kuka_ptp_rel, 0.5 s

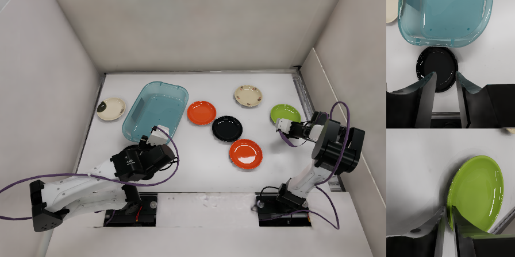R joints -29 98 41 -3 -44 -102, 355 -395 24, 62 44 -65, 78 -21 60, 12. L joints -64 46 43 -59 -50 -30, 172 225 166, 80 8 -59, -17 -92 -36, 28. Camera -167 45 906, 51 1 -86, 0 -100 -1

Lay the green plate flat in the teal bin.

R: PTP_REL {A1 0.27, A2 0.97, A3 0.41, A4 0.82, A5 0.45, A6 0.50}
R: GRIP(0.0)
L: PTP_REL {A1 -10.04, A2 10.54, A3 -9.27, A4 3.56, A5 2.45, A6 -0.39}
L: GRIP(27.8)
